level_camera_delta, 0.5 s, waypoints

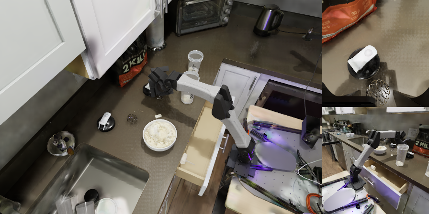R -3 889 785, -20 74 64, 96 3 26, 72. Camera 928, 0 79 62, 100 0 0

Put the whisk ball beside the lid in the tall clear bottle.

R501517510500498497502
